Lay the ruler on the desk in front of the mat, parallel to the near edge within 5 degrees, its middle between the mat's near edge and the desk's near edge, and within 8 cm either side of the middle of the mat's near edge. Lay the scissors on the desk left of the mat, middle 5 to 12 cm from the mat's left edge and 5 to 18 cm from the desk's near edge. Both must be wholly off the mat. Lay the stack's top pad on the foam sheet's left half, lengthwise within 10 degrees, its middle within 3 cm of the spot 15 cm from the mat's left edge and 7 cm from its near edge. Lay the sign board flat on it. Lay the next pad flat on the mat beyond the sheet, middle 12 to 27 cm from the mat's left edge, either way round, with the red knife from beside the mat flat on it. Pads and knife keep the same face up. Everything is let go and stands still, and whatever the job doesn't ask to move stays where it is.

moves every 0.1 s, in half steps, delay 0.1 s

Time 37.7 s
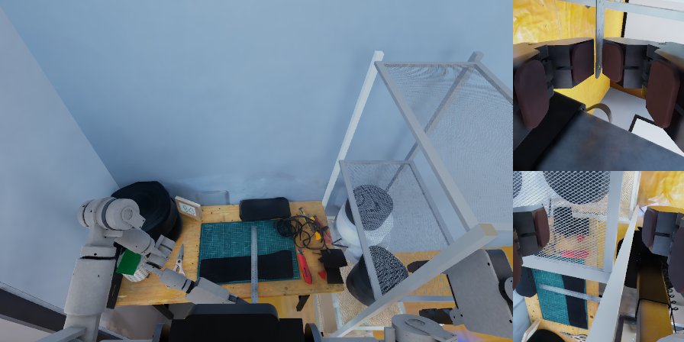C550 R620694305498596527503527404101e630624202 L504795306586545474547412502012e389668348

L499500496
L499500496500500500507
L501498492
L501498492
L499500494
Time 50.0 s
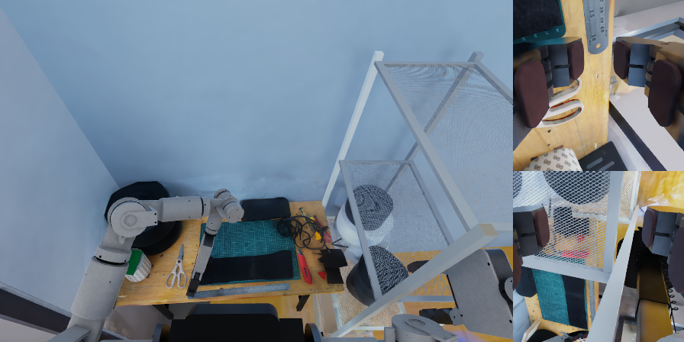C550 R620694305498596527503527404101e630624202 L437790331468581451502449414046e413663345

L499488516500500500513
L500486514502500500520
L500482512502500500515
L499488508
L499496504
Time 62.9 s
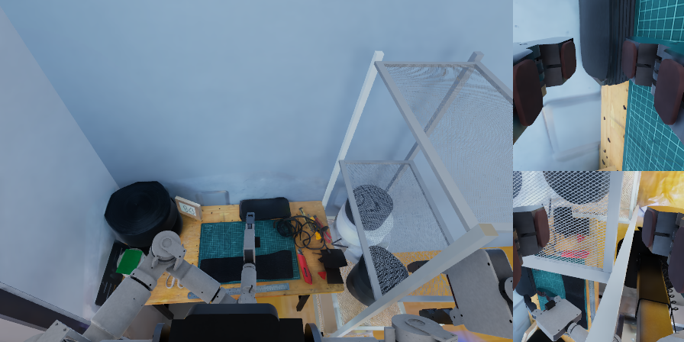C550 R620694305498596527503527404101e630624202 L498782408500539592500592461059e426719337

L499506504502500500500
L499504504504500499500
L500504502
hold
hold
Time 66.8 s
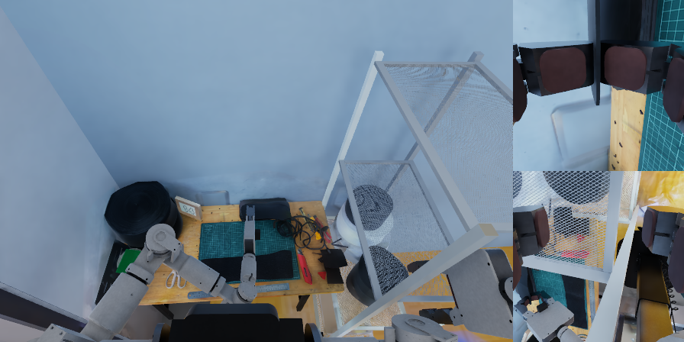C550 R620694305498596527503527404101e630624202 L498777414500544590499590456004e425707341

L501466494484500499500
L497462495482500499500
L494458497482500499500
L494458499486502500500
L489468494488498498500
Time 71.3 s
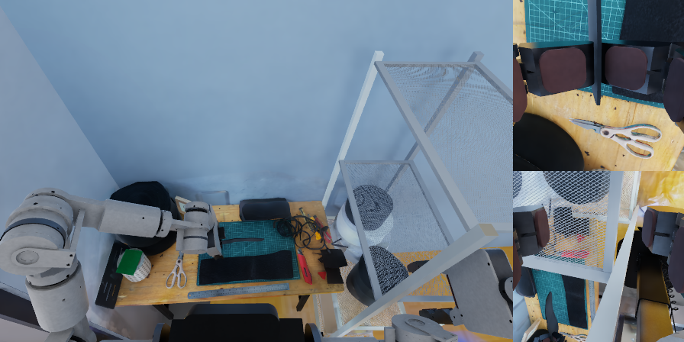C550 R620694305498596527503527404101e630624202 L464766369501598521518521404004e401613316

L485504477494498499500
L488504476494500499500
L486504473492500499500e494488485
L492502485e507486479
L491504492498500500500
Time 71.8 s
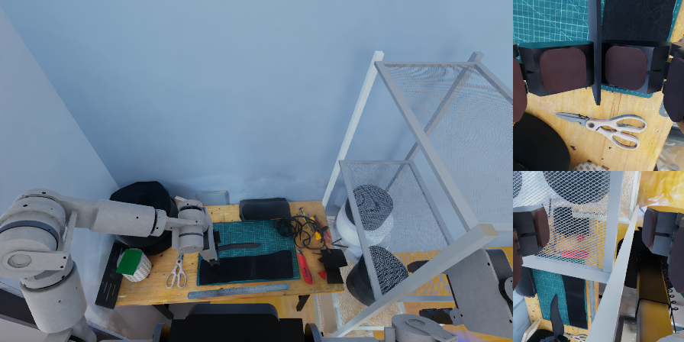C550 R620694305498596527503527404101e630624202 L461767363502599515519515403004e399612314

L491510482496500499500
L487514478494500499500
L489514478492500499500
L489512480492500499500e508494491
L494518489e524494488
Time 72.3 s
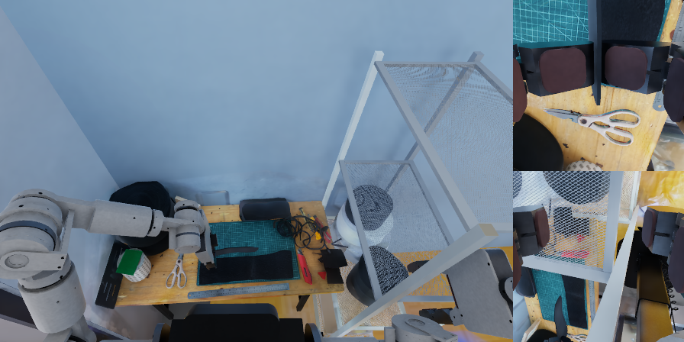C550 R620694305498596527503527404101e630624202 L458769359503599511519510402004e398611313

L496524501
L498522502
L501516494496500499513
L504514488494500497513
L503512482492500499506
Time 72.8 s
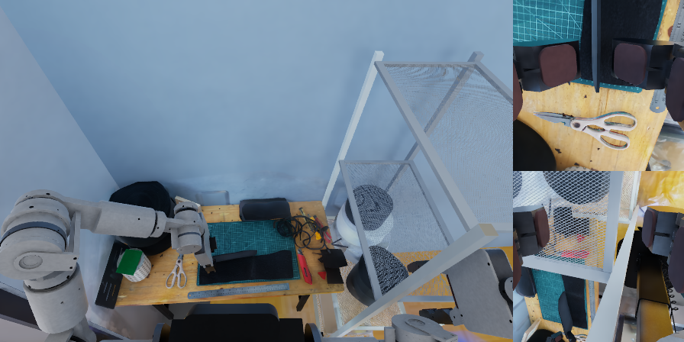C550 R620694305498596527503527404101e630624202 L458774357503600509519508402015e401612313

L504512476492500501500
L506512475494500499500e516500499
L503508482e515496492
L501512484496500501500
L503514480494500501500
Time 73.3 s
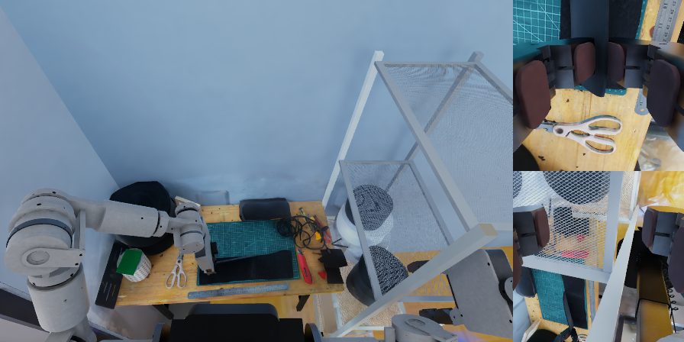C550 R620694305498596527503527404101e630624202 L459777352504600503519502402018e402613315

L506516477494500499500
L503512482
L500516486494500501509e513508506
L503520484492500501508
L505520485492498501500
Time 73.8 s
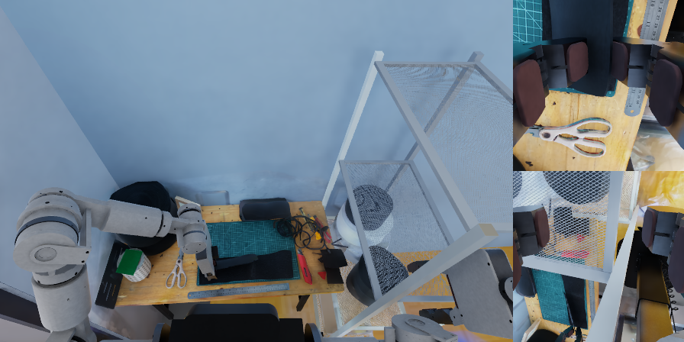C550 R620694305498596527503527404101e630624202 L460780347504600498519497402026e403615317

L502522488492500501519
L501526492492500499518
L501524496494500499505
L499522496498500502512
L501520496500500502514
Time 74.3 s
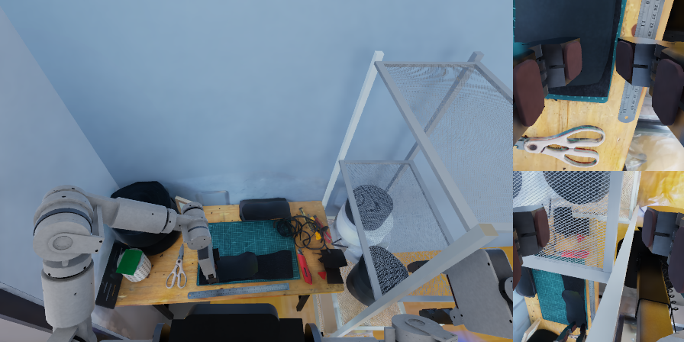C550 R620694305498596527503527404101e630624202 L460786345504600492519491402048e404620323

L500520498
L500518498
L499512494500500500506
L500508490500500502507
L502506488
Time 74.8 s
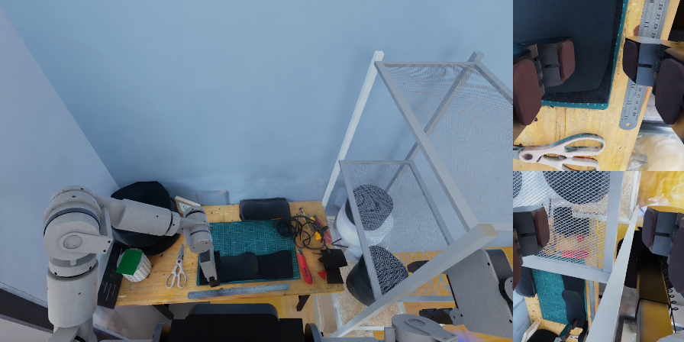C550 R620694305498596527503527404101e630624202 L460790344503600492519491402061e407622324

L502506490e497504506
L501504492e493506507
L503504492
L501504492
L501504494
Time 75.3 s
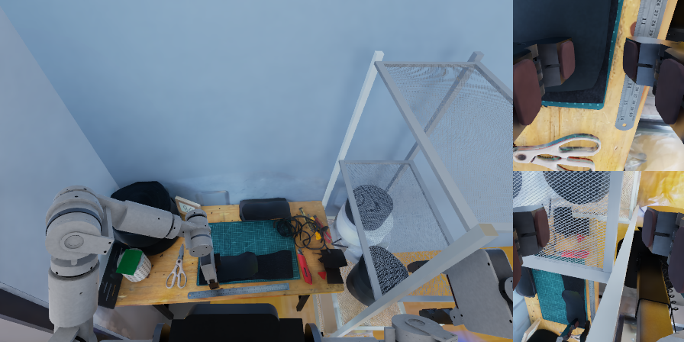C550 R620694305498596527503527404101e630624202 L460792343502600492520492402061e407623324

L501502496
L501500496
L501500494498500500505
L499500496500500502505
L501500496
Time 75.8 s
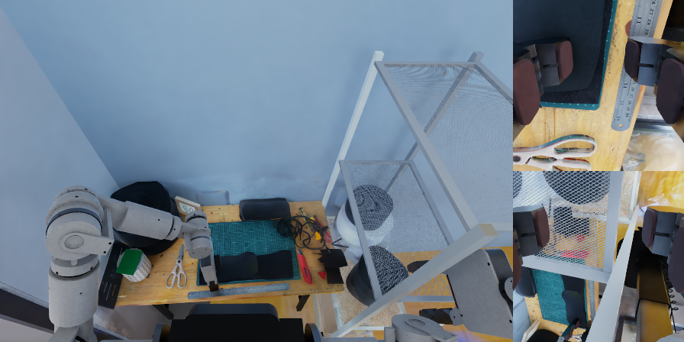C550 R620694305498596527503527404101e630624202 L460792341502600491520491402065e408623324

L501500496e495502503
L501498494e491502505
L501498494
L501500496
L501500496
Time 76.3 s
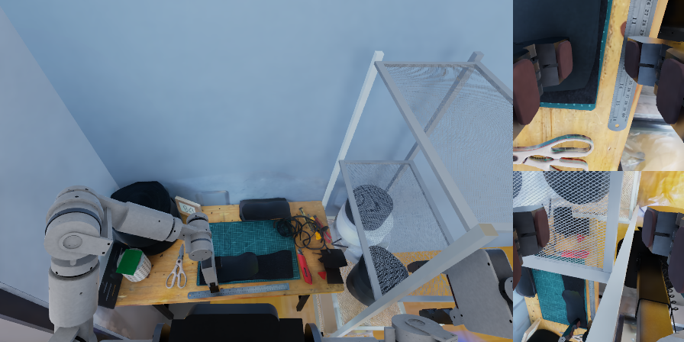C550 R620694305498596527503527404101e630624202 L461792340501600492520491402065e408623324

L501500494
L501498496
L501498496
hold
hold
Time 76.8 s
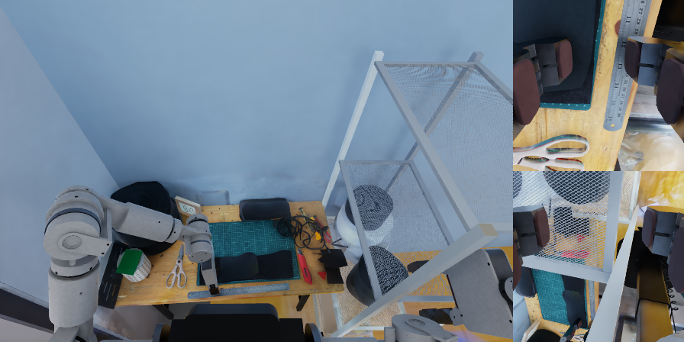C550 R620694305498596527503527404101e630624202 L461792338501600491519491402065e408623324

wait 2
L503490505
L504480511
L508476513
L508474513
L508474513
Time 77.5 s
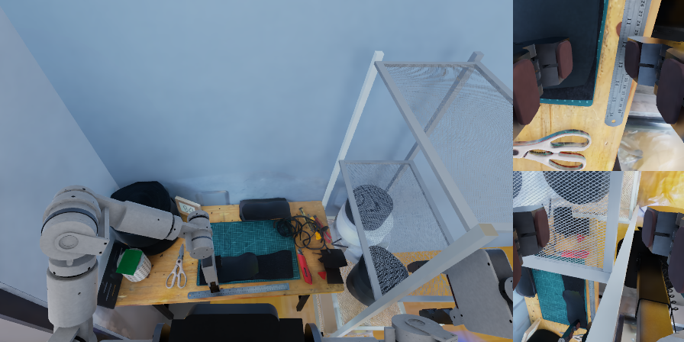C550 R620694305498596527503527404101e630624202 L461789340501600491520491402065e407622324

L508474513
L506476513
L505482509
L508484513
L511484520
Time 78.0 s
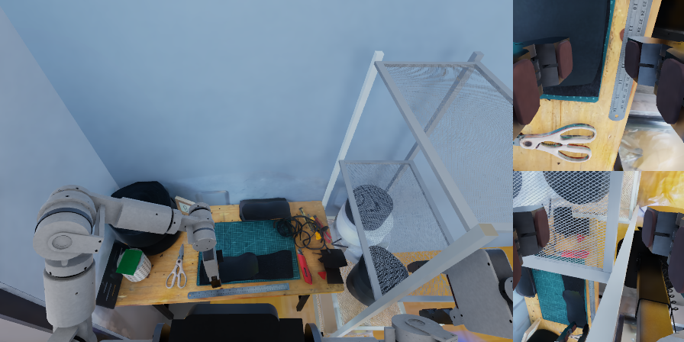C550 R620694305498596527503527404101e630624202 L463783343501600491520491402065e405621323

L511484522502502500500e514494490
L511486520e516492488
L510484524504502501500
L510484524
L511484522502502498500
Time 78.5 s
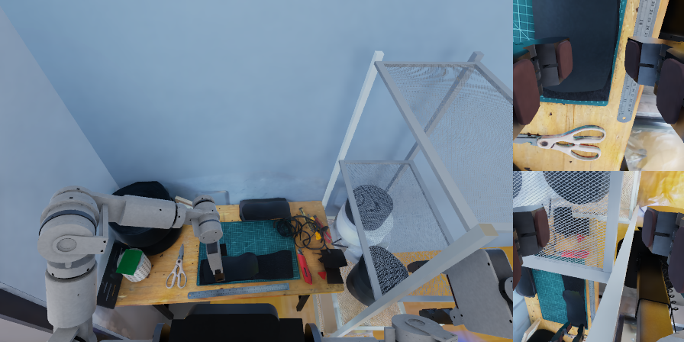C550 R620694305498596527503527404101e630624202 L467778348501600492518492402065e407621323

L508490515
L508494515504500501507
L511496522504502501507
L512496524504502501500
L514496527504502499500
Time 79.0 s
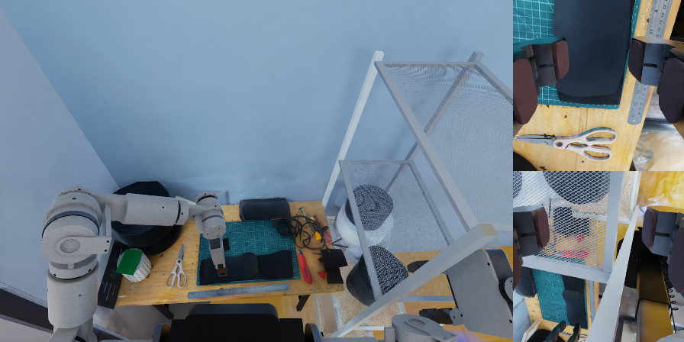C550 R620694305498596527503527404101e630624202 L469776354502600496517495402072e409621322

L512498524
L512496524504502501500
L512496524506502501500
L509498520
L507498519502502500505
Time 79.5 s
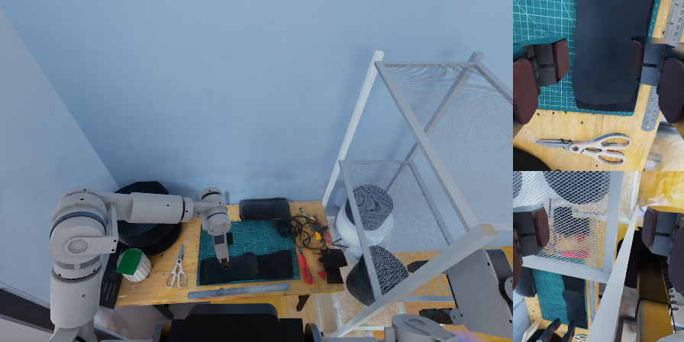C550 R620694305498596527503527404101e630624202 L472775360502600499515499401071e411622323

L510496524504504499505
L512498524
L512498524504502501500
L512498524
L512496524504502499500e498514512
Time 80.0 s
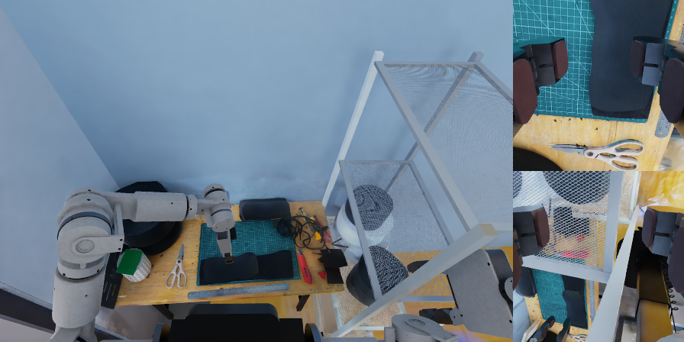C550 R620694305498596527503527404101e630624202 L475774367502600503513503401075e413624324

L512496526504502499500e496512513
L511498518
L511498518504502501505
L511498522504502501505
L512498524504502501500
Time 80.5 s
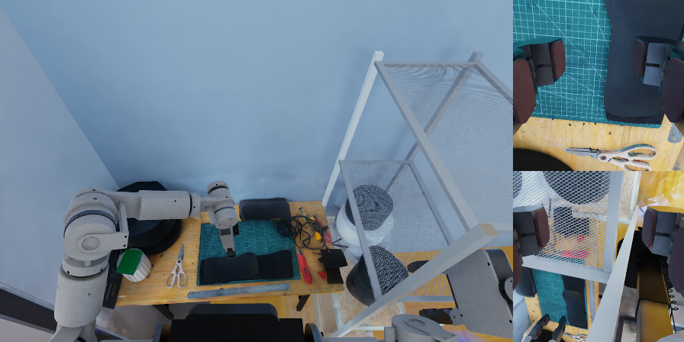C550 R620694305498596527503527404101e630624202 L478773373502600506512506401080e414626326

L512498526504502499500
L512496526504504499500e498514512
L512496524504502501500e500516512
L512498524504502501500
L511498518
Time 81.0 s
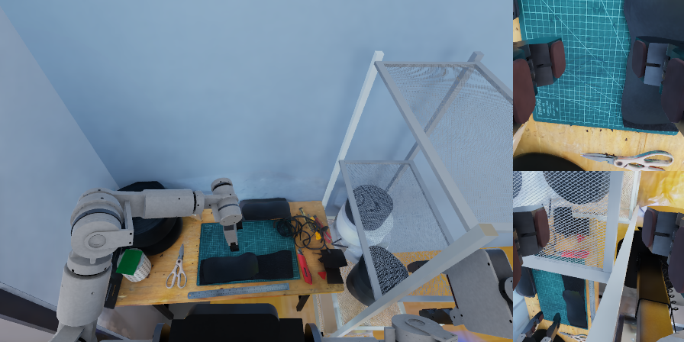C550 R620694305498596527503527404101e630624202 L481772380502599510510510401080e416629327

L509498518502502498505
L511498522504502499505
L512498524
L514498525504502501500
L512498526506502501500
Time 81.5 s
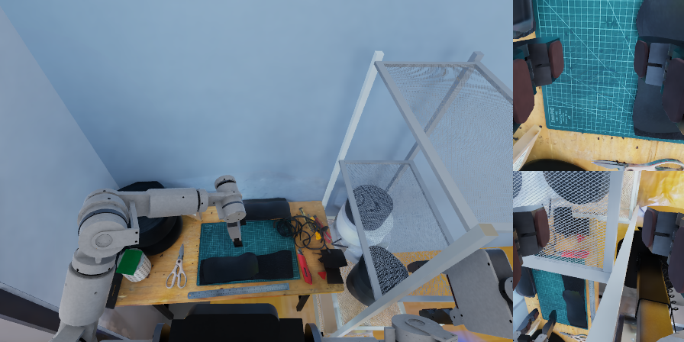C550 R620694305498596527503527404101e630624202 L485771385503599513508513401084e417631328

L512496524e500514510
L512496524504502499500e498518514
L512500516
L509498518502502500505
L510498524504502501505
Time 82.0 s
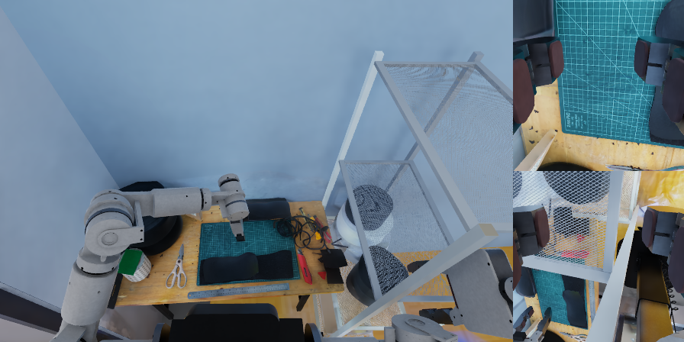C550 R620694305498596527503527404101e630624202 L487770392503599517507517402085e419634330

L512498524504502501500
L512498524504504501500
L512498524504502499500
L512498524504502499500
L512498524e502518511
